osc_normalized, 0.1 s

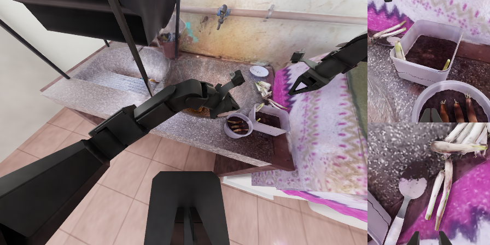R 529 -414 105, 8 10 -99, 58 -82 -3, 15. L 441 -157 113, -1 -93 -38, -100 1 0, 1. Base. Camera 217 26 398, 50 0 -87, 0 -100 0

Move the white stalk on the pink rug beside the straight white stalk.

[0.027, -0.020, -0.036, -0.091, 0.022, -0.080, 0.72, 0.000, 0.000, 0.000, 0.000, 0.000, 0.000, 0.97, 0.000, 0.000, 0.000]
